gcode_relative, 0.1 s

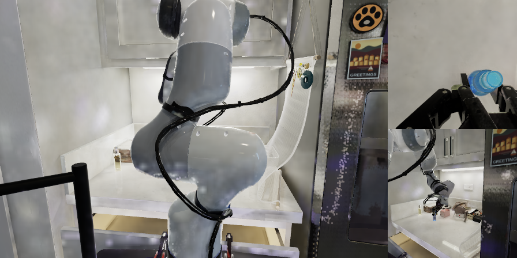R 559 139 71, -2 50 -87, 100 4 0, 31. Camera -408 3 414, 98 0 -21, 0 -100 0

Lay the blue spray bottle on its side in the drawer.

G91 G1 X-7.5 Y6.5 Z9.8 A-0.8 B-0.4 C2.2 S0.1
